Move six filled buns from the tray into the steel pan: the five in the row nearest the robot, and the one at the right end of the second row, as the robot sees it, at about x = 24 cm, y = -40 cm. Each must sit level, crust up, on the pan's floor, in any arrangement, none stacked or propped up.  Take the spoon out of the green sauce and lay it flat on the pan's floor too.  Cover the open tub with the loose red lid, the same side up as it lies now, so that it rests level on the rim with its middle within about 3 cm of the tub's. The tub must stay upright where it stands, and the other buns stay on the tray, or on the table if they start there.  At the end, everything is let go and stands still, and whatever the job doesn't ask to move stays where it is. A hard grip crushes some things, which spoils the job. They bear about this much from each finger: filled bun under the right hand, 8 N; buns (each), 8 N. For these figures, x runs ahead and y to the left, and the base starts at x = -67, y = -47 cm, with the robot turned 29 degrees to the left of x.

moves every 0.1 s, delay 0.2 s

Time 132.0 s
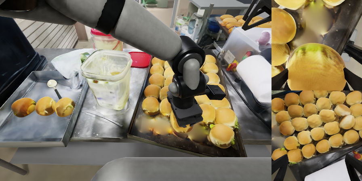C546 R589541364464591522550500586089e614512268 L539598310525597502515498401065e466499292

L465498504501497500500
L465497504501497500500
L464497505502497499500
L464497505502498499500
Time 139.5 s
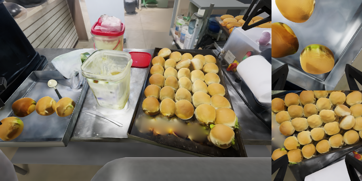C546 R589541364464591522550500586089e614512268 L384599317523596513549500413088e419508246

L535497495
L534498497500502501500
L534498496500503501500
L534498496
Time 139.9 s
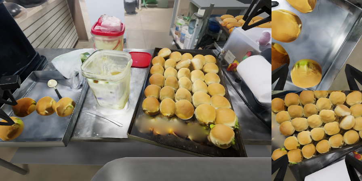C546 R589541364464591522550500586089e614512268 L399597315524596511545499411088e421505238

L534498496500502500500
L534499496500503500500
L534500496
L535500496500502501500
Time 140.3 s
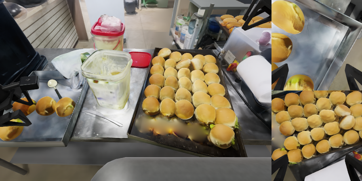C546 R589541364464591522550500586089e614512268 L413596314525596510541499409088e422504233

L536499496500503500500
L535499496
L534500496499502501500
L536500496
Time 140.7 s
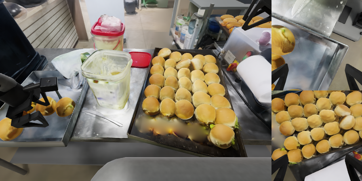C546 R589541364464591522550500586089e614512268 L428596314525596510538500407088e422504230

L538499497499503500500
L538500497499503499500
L537500496500503500500
L537501496e496501508
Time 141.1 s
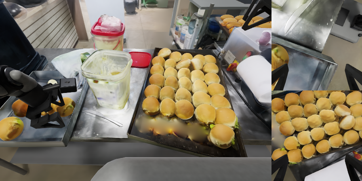C546 R589541364464591522550500586089e614512268 L442596313525597509535500406088e423504231

L538500496499502500500e496501512
L536502495498503499500
L535505492497502500500
L537502495499502500500
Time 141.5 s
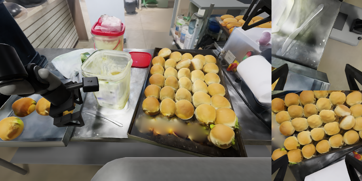C546 R589541364464591522550500586089e614512268 L457595313525596509531501405088e422503235

L541502494499504499500
L537500497499503500500
L537500496499503500500
L539500495499503500500
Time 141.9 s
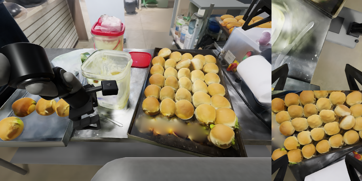C546 R589541364464591522550500586089e614512268 L471596311525596508528500404088e422503243

L538501495498503500500
L538501496498504500500
L539501495499504500500
L539501495499503500500e515499536
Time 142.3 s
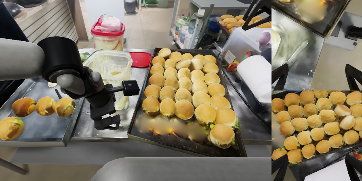C546 R589541364464591522550500586089e614512268 L485595311525596507525500403088e424503255

L539501494498503500500e518499536
L537500497499504501500
L535501498500503501500
L537500499500503501500
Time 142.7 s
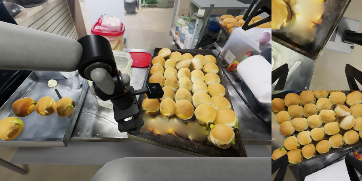C546 R589541364464591521550500586089e614512268 L501596309527596504520499402088e429504269

L536502495498503501500
L537501496499504501500
L536501496499504500500
L537501496499503500500
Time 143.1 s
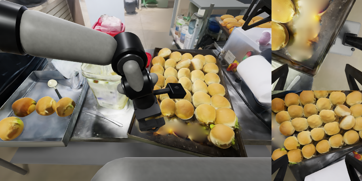C546 R589541364464591522550500586089e614512268 L516595309526596505517500401088e438506281

L537500497499503501500
L537500497499503501500
L537500497499504501500
L536501496499504501500e537496514
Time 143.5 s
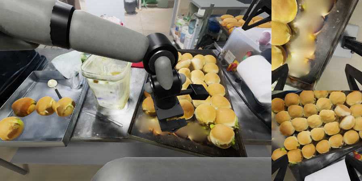C546 R589541364464591522550500586089e614512268 L530595309526597504513500401088e449508292

L537500496499503500500e539493510
L538499497500503500500
L536501497500503501500
L537500497500503501500
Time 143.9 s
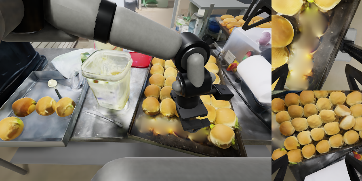C546 R589541364464591522550500586089e614512268 L545595308526596501509499400088e463508297

L538499496500503500500e540494501
L538499496500504500500e540492498
L538498496500504500500
L521501496
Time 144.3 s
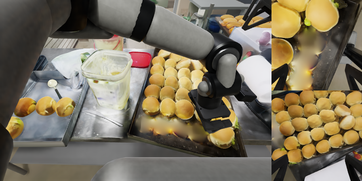C546 R589541364464591522550500586089e614512268 L560595308526596502506500400088e477509300

L518501495
L519500498499501501500e523495494
L523499497e526494493
L515499496
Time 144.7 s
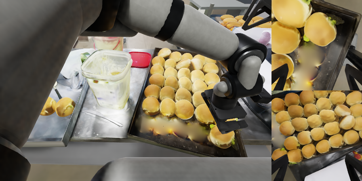C546 R589541364464591521550500586089e614512268 L569596308526597501504501400088e487508299

Re500499500 L505500497e504504502
L505500498499501501500
L508500500
Re500499500 L507499501e505505502
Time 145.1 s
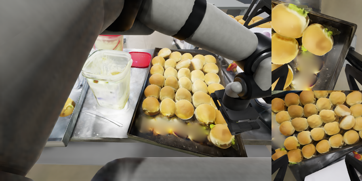C546 R589541364464591522550500586089e614512268 L574595307526597501502500400088e493508298

L506500497
L505501499499501500500
L507500499
Re500499500 L504500500e503503501
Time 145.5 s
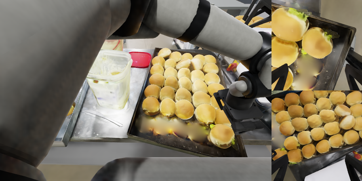C546 R589542364464591521550500586089e614512268 L577595307525597500501500400088e495509298

L505500499
L505500500500501501500
Re500500500 L504499500e504502501
L503500498
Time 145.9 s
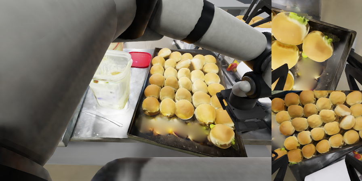C546 R589542364464591521550500586089e614512268 L580595307526597501501500400088e497510298

hold
hold
hold
hold
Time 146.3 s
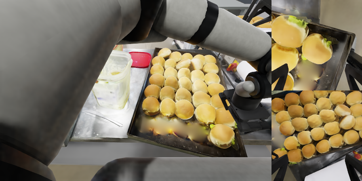C546 R589542364464591521550500586089e614512268 L581595306526597500500500400088e498511298

hold
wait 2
L501512499500497500500
L502525498500494500500
L501533495499494500495
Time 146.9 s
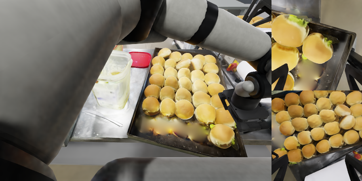C546 R589542364464591521550500586089e614512268 L581596307525597501500501400088e498512299

L501533494499496500495e512508497
L502530497499497500495e513504495
L500529497
L501524499500500499495
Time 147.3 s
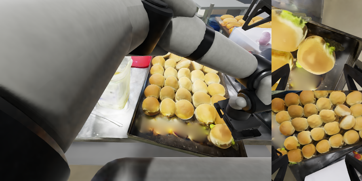C546 R589542364464591521550500586089e614512268 L581608306525597502507500400084e501517299

L500524497499500500495
L500514499499500500495e507502497
L501505498500500499495e505496496
L500500499500500500495
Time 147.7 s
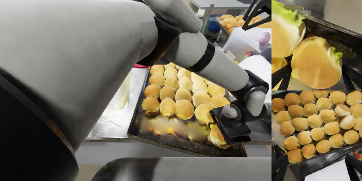C546 R589542364464591521550500586089e614512268 L581617306525597502508500400078e505520299

L499500500500500500495
L498501499500500500495
L498501499500500501495
L499500500500500500495
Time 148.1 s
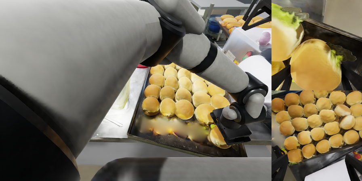C546 R589542364464591521550500586089e614512268 L582618306526597502508500400070e506520298

L499500499500500500495
L499500500500500500495
L500500500500500500495
L500499500500500500495
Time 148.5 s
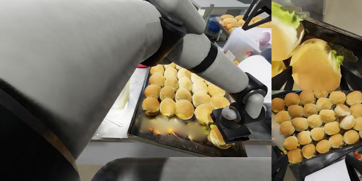C546 R589542364464591521550500586089e614512268 L582618306526597502508500400064e506520298

L499499500500500500495
L500499500500500500509
L500487500
Re500499500 L500487500e495495501
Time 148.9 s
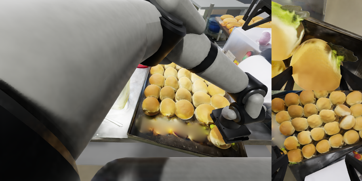C546 R589542364464591521550500586089e614512268 L582618306525597502508500400063e506520298

L500479501
Re500499499 L501485500e495495501
L501476501
Re500499500 L500483501e494496502
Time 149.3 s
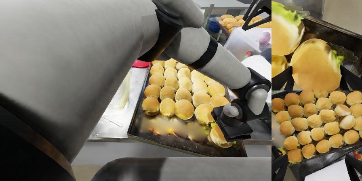C546 R589542364464591521550500586089e614512268 L581614306525597502508500400063e504518298

L501474502
Re500500500 L499484501e493498503
L501475501
Re500499499 L500483501e494499503
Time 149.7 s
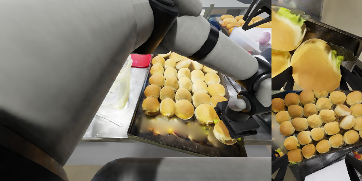C546 R589542364464591521550500586089e614512268 L581606306525597502508500400063e502515298

L501475501
L499484501
L501490501
L500497501
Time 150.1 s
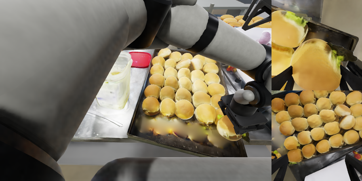C546 R589542364464591521550500586089e614512268 L581599306525597502508500400063e500514299

L500498501
L500498501
L500498501
L500498501
L501498500
L501498501
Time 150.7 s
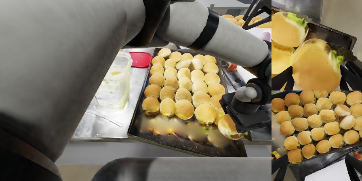C546 R589542364464591521550500586089e614512267 L581598306525597502508500400063e499513299

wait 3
L486499500
L472499501
L463499504e471480497
L463499508e472476493
L461500506
L462500504
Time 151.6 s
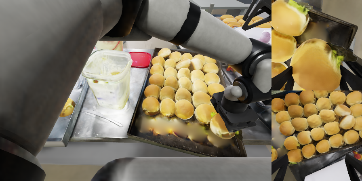C546 R589542364464591521550500586089e614512267 L572597306526597502508500400063e491509299

L461501504
L461500504e471483489
L462500503e472483487
L462499504
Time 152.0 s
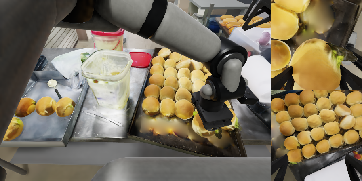C546 R589542364464591521550500586089e614512267 L557597307525597502508500400063e478504297

L463499504
L462500503
L462499503
L462500502
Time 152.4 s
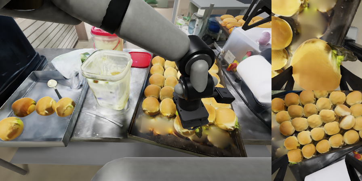C546 R589542364464591521550500586089e614512268 L542597308525597502508500400063e467499292

L462500503
L462500502
L462499502
L463499502
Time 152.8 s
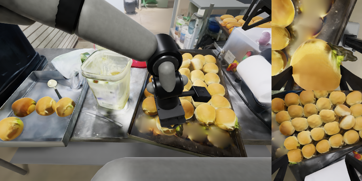C546 R589542364464591521550500586089e614512268 L528597309525597502508500400063e455497285

L463499502e471500476
L463499501e471501475
L462500500
L461502499
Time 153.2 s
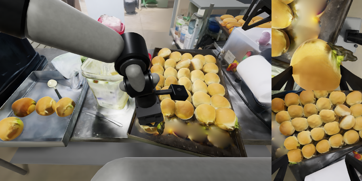C546 R589542364464591521550500586089e614512268 L513596311525597503508501400063e444495276

L464500500
L464498501
L463499500
L463499501
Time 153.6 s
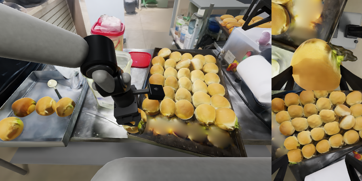C546 R589542364464591521550500586089e614512268 L498597311525597502508500400063e436495265

L464499502
L462499503
L462499502
L462499502e486509474
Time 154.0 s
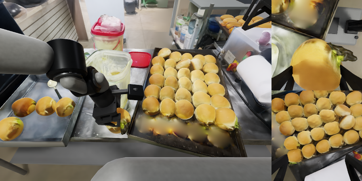C546 R589542364464591521550500586089e614512268 L485597311526597502508500400063e431496254

L462499502e486511476
L462501501
L463501500
L463501500
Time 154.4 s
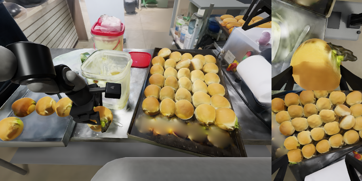C546 R589542364464591521550500586089e614512268 L470596312525597503508501400063e427498243

L462502498
L463501499
L462501499e493508489
L462502498e493508491
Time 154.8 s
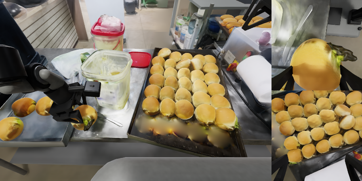C546 R589542364464591521550500586089e614512268 L455596313526597503508501400063e425500237

L462503498
L462504498
L464501500
L464501500
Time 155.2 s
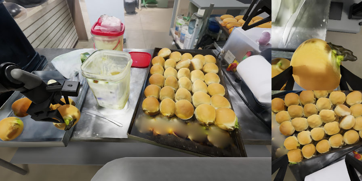C546 R589542364464591521550500586089e614512268 L440596314526597503509500400063e423502234

L463501499
L463501499
L463501499
L464502499
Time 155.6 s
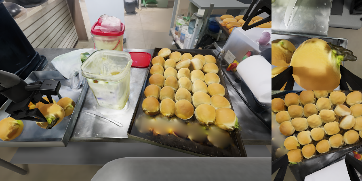C546 R589542364464591521550500586089e614512268 L426596315526596503509501400063e423503235

L463503499
L465503500
L468510500
L472517499
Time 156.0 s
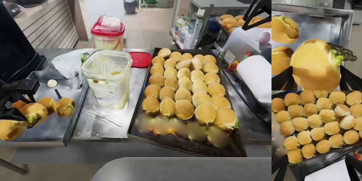C546 R589542364464591521550500586089e614512268 L410596315526597504509501400063e422504239

L484529498
L494533499
L501525499
L502520499
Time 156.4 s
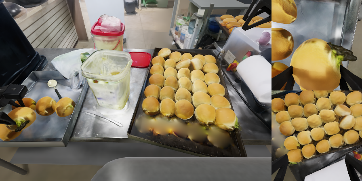C546 R589542364464591521550500586089e614512268 L400602315525597503510500400063e420507246

L500517500
L500516500
L502516498e496508505
L502510499e496506502
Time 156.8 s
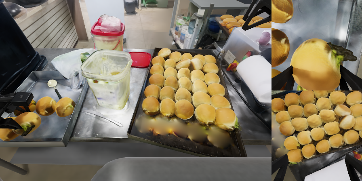C546 R589542364464591521550500586089e614512268 L400610315526597502510500400063e419510251

L501509496
L500510495
L499511496
L500510497
